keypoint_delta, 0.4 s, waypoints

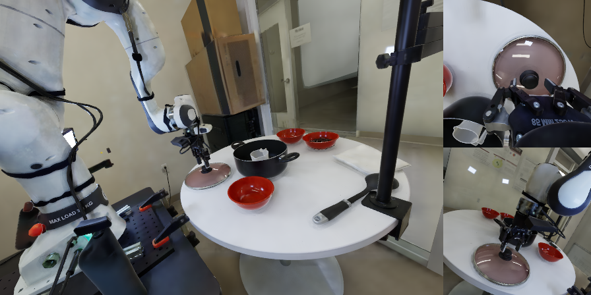R -171 330 738, -1 100 0, -60 0 80, 75. Camera 399, -8 33 94, 97 23 0

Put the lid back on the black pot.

R504515505497499504502500497
